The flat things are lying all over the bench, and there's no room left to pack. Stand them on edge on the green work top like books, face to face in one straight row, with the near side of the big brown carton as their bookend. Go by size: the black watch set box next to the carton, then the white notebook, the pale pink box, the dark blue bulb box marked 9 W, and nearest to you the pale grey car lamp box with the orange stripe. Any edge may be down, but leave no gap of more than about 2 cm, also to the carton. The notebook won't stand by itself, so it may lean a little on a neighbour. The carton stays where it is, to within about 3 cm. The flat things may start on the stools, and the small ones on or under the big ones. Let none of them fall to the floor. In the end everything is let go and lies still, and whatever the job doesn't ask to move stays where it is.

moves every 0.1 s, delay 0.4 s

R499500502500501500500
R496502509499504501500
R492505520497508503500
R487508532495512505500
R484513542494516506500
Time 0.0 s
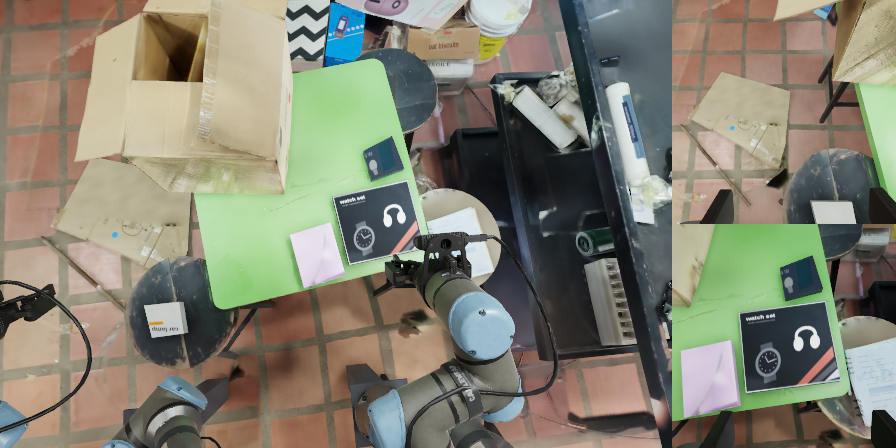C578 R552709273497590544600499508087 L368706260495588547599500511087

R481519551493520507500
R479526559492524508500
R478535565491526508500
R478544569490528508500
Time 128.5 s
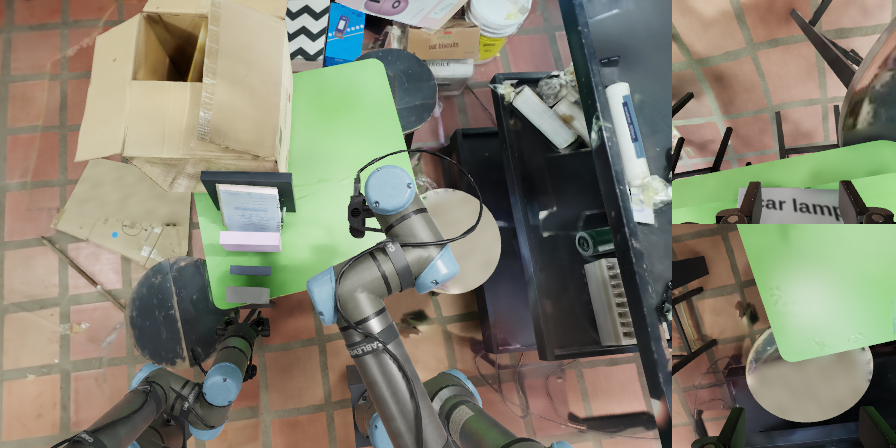C578 R550726289526597499505499600075 L455804247502589545400500504054

L500501516
L500500517
L500501517
L501500517
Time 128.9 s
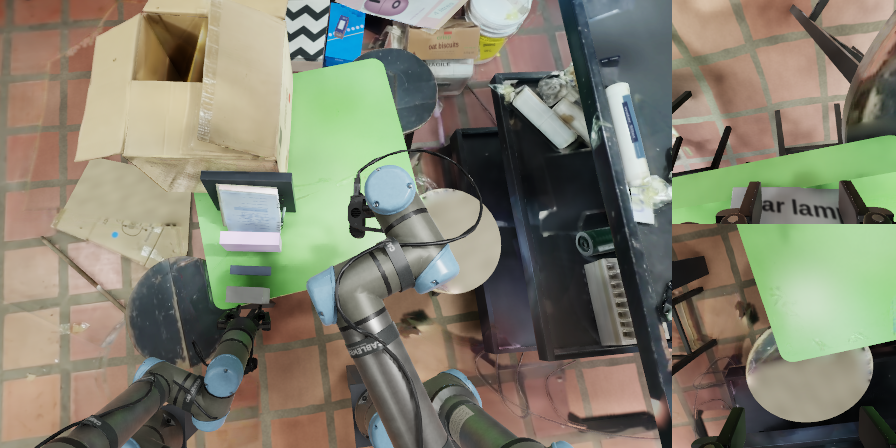C578 R550726289526597499505499600075 L455806251502589545400500504054

L500501516
L500500516
L500501516
L501500516
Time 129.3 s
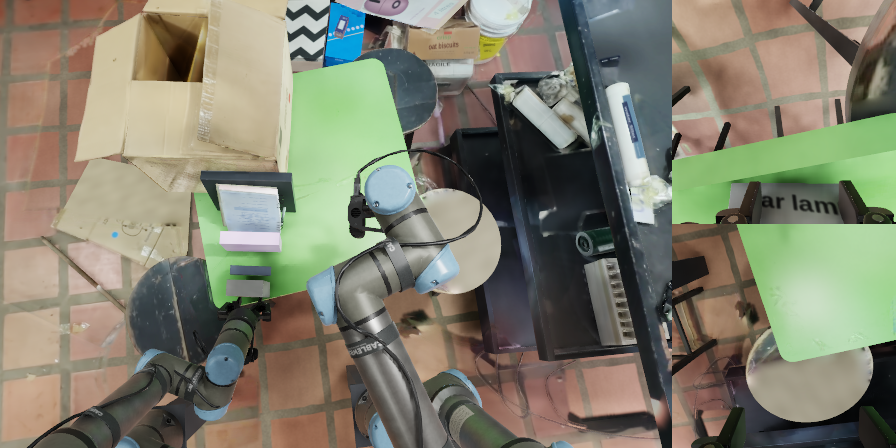C578 R550726289526597499505499600075 L455806257502589545400500504054

L500501516
L500500516
L500501517
L501500517
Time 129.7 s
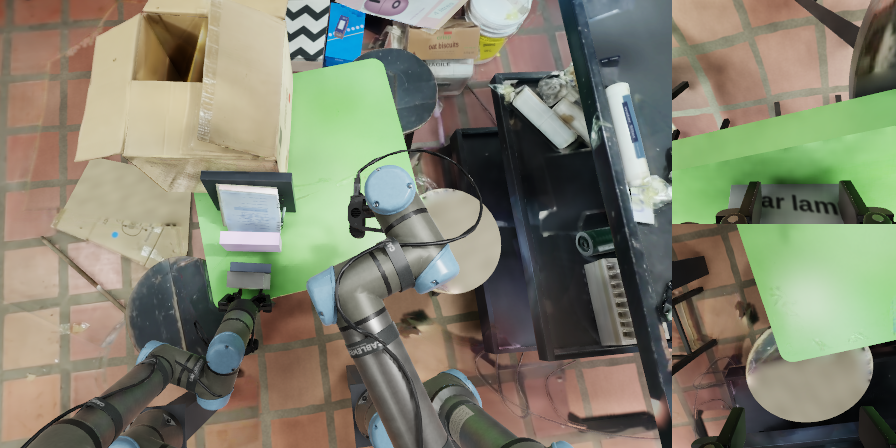C578 R550726289526597499505499600075 L455806263502589545400500504054

L500501517
L500500516
L500501516
L500500516
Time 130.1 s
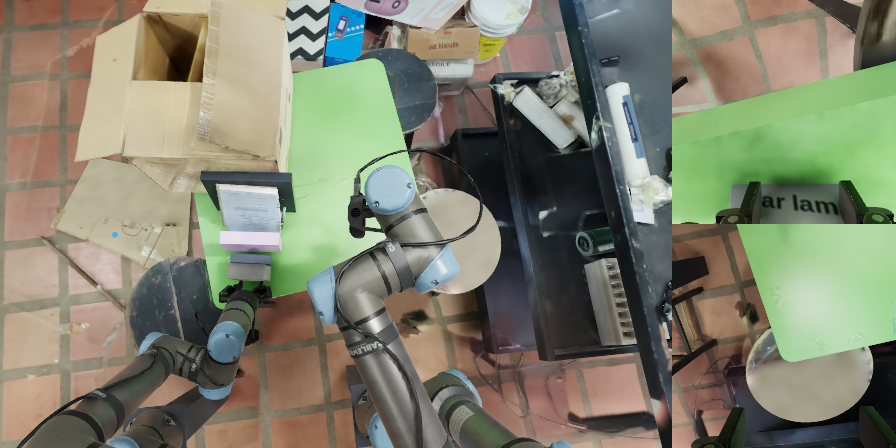C578 R550726289526597499505499600075 L455806268502589545400500504054

L500501516
L500500516
L500501516
L500500517
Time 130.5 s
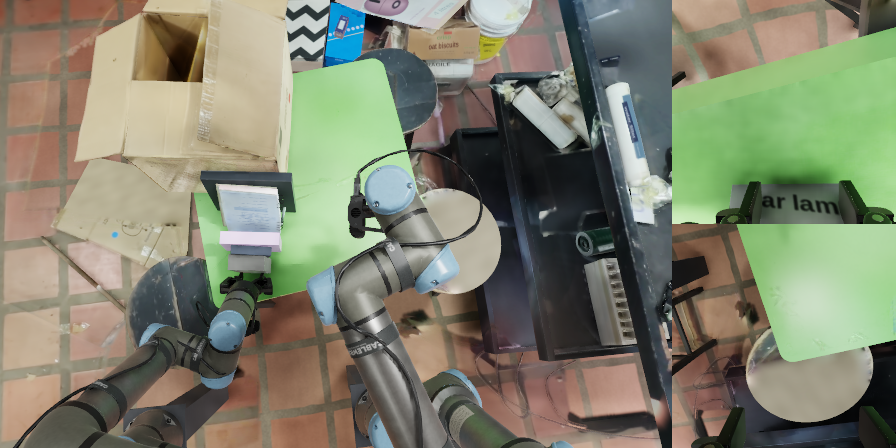C578 R550726289526597499505499600075 L456806274502589545400500504054

L500501517
L500500517
L500501516
L500500516
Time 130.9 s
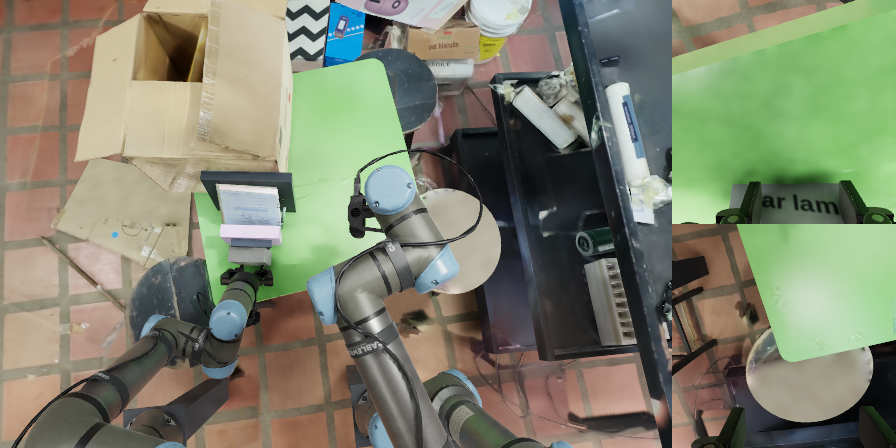C578 R550726289526597499505499600075 L456806280502589545400500504054

L500501511
L500500510
L500501509
L500500511
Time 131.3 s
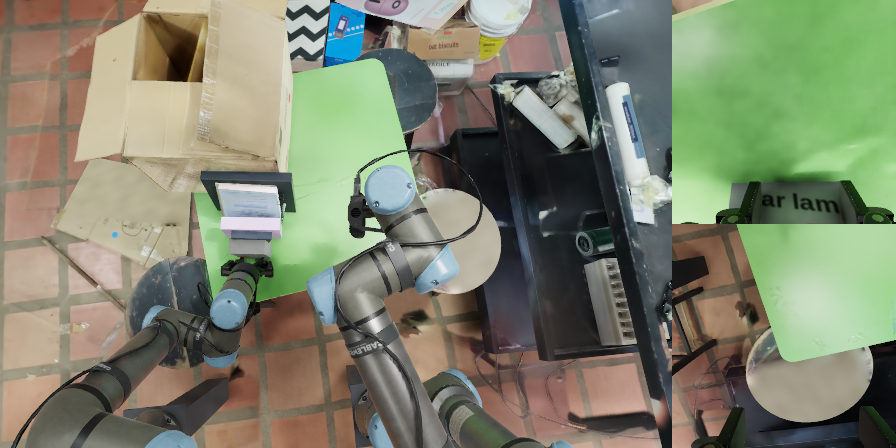C578 R550726289526597499505499600075 L456806286502589545400500504054

L500500510
L500500510
L500500509
L500501508
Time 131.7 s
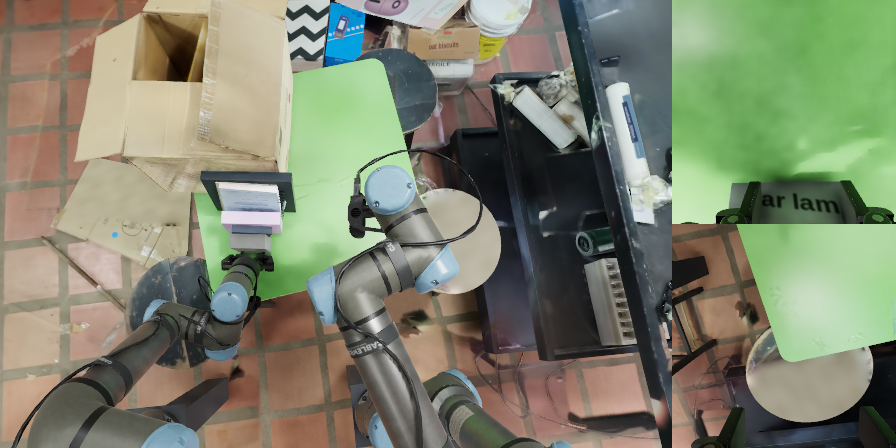C578 R550726289526597499505499600075 L456806290502589545400500504054

L500500507
L501501507
L500500507
L500501506
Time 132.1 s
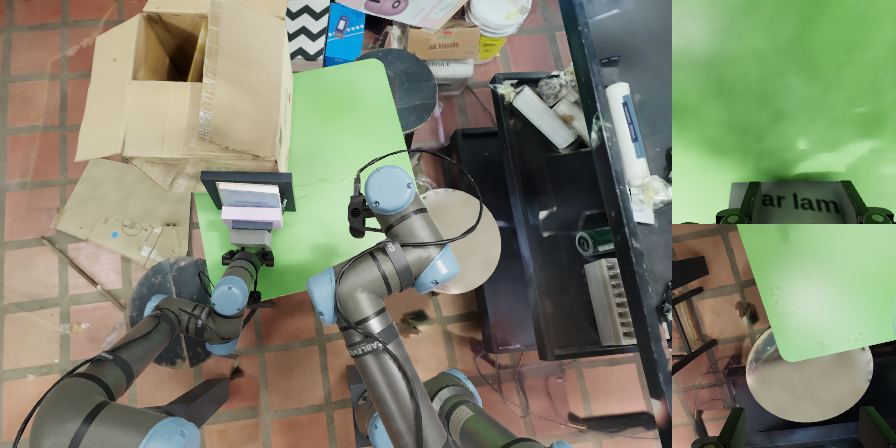C578 R550726289526597499505499600075 L456806292502589545400500504054

L500500505
L500500505
L500500504
L500500504
